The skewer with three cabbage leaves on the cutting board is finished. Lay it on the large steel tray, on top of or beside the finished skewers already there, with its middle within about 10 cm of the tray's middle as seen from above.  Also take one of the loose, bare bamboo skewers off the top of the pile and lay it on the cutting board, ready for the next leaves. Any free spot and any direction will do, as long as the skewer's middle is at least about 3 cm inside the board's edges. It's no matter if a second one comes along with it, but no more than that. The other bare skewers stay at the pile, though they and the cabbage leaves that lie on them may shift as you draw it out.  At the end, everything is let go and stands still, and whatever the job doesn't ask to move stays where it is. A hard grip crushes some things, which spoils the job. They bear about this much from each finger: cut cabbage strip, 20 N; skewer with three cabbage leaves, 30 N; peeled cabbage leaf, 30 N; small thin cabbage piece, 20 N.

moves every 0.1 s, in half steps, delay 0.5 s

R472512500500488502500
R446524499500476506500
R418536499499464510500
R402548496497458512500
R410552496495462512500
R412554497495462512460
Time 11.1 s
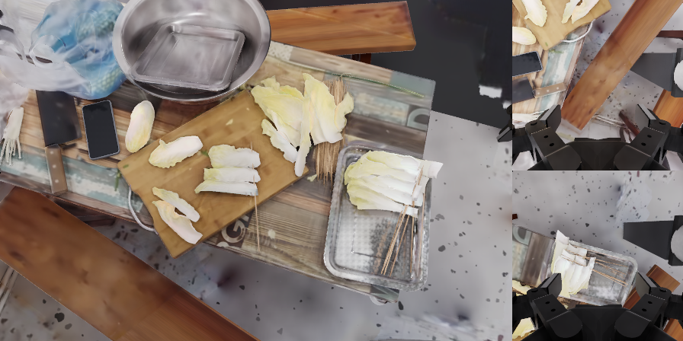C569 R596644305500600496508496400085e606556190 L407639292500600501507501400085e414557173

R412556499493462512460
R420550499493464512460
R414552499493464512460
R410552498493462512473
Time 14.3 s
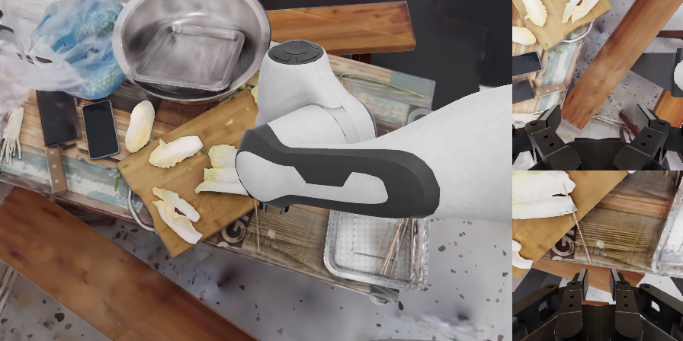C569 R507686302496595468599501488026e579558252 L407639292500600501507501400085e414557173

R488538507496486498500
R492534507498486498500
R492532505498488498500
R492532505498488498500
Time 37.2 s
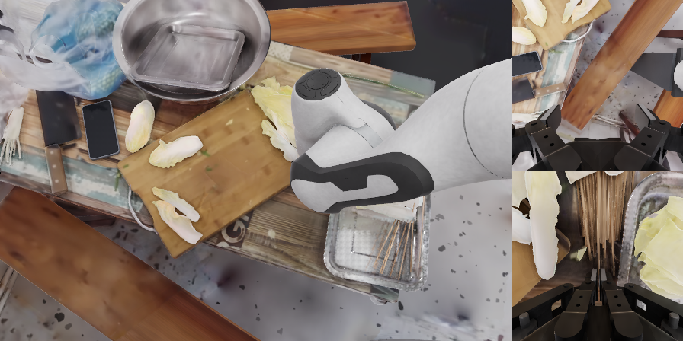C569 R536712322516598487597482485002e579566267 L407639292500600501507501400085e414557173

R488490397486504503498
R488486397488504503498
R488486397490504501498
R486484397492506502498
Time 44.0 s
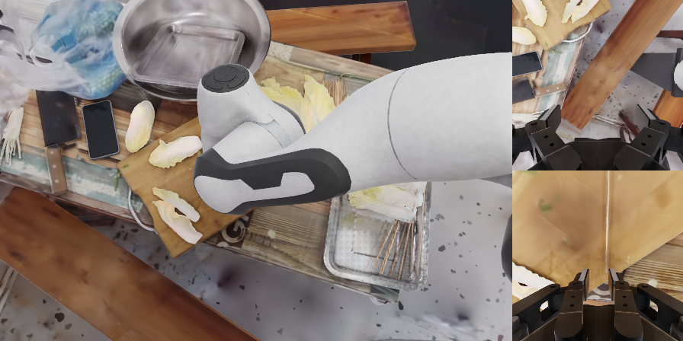C569 R487703312497598478599501490030e569572270 L407639292500600501507501400085e414557173

R558468464512500499500
R533494480506500498500
R515508491
R506514494
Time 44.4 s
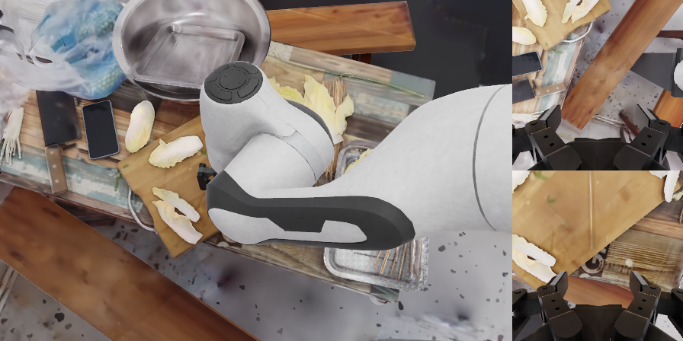C569 R494683306499600492600500490077e577559254 L407639292500600501507501400085e414557173

R504512496
R504510496
R502506498
hold
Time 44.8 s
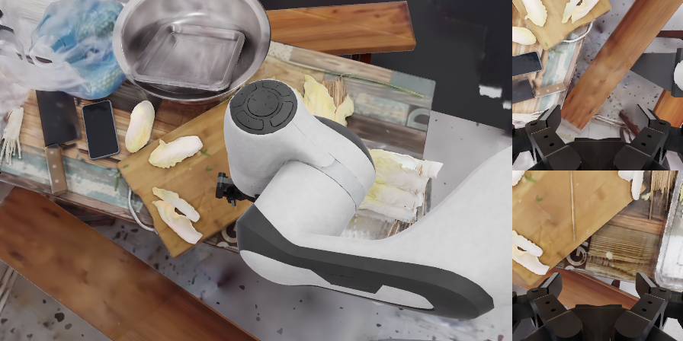C569 R502676301500600500600500490085e584552241 L407639292500600501507501400085e414557173

hold
hold
hold
hold
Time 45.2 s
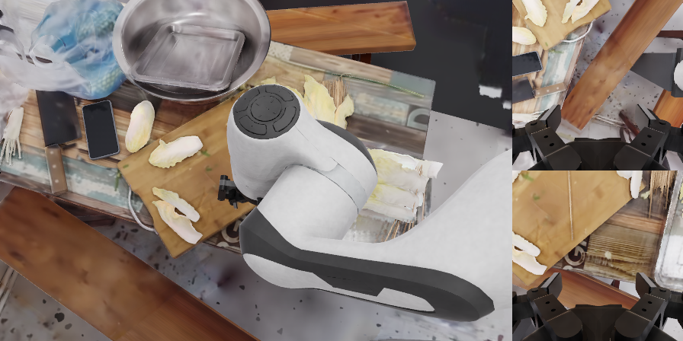C569 R503677301500600500600500490085e584552241 L407639292500600501507501400085e414557173

hold
hold
hold
hold
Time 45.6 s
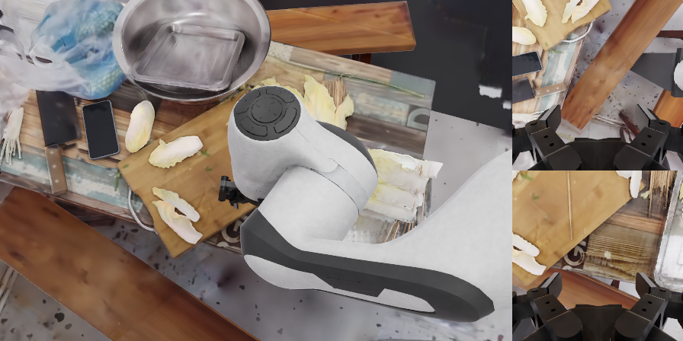C569 R503677301500600500600500490085e584552241 L407639292500600501507501400085e414557173

hold
hold
hold
hold
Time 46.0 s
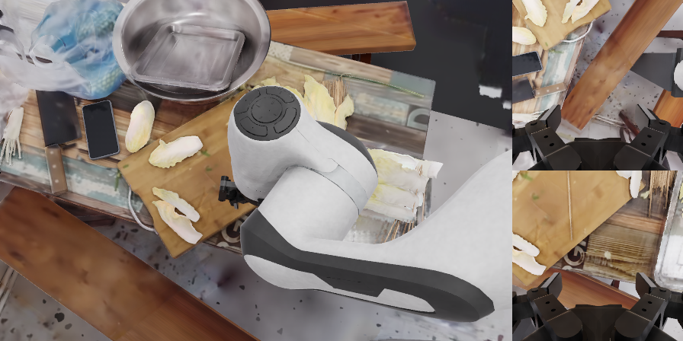C569 R503677301500600500600500490085e584552241 L407639292500600501507501400085e414557173

hold
hold
hold
hold
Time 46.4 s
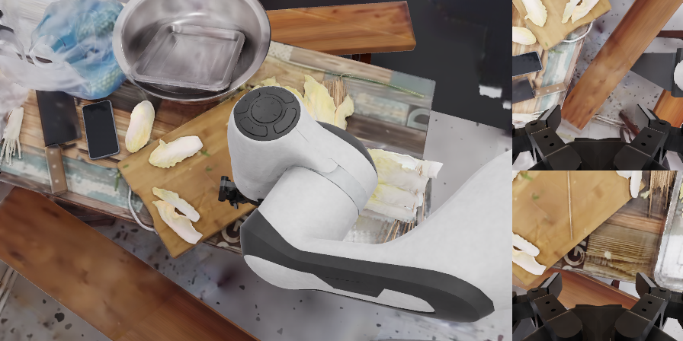C569 R503677301500600500600500490085e584552241 L407639292500600501507501400085e414557173

done
